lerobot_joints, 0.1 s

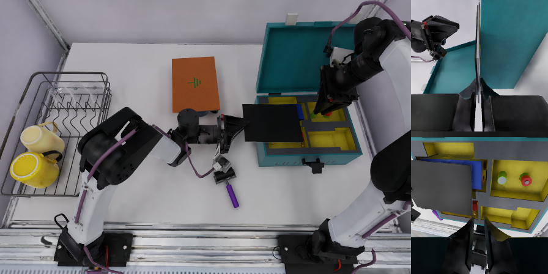R joints -8 109 104 -78 -13 -7, 351 -314 169, 15 21 -97, 3 -98 -21, 16. L joints -40 132 58 72 49 91, 340 -120 98, 2 -100 -2, -2 2 -100, 4. Camera -1 0 728, 43 0 -90, 1 -100 0
{"right_j1.pos": -7.7, "right_j2.pos": 109.0, "right_j3.pos": 103.7, "right_j4.pos": -77.9, "right_j5.pos": -13.0, "right_j6.pos": -7.4, "right_grip.pos": 18, "left_j1.pos": -40.2, "left_j2.pos": 131.6, "left_j3.pos": 57.9, "left_j4.pos": 72.0, "left_j5.pos": 49.0, "left_j6.pos": 91.0, "left_grip.pos": 4}

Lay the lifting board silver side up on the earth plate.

{"right_j1.pos": -7.7, "right_j2.pos": 109.0, "right_j3.pos": 103.7, "right_j4.pos": -77.9, "right_j5.pos": -13.0, "right_j6.pos": -7.4, "right_grip.pos": 18, "left_j1.pos": -40.8, "left_j2.pos": 124.4, "left_j3.pos": 54.0, "left_j4.pos": 73.6, "left_j5.pos": 45.2, "left_j6.pos": 83.0, "left_grip.pos": 0}
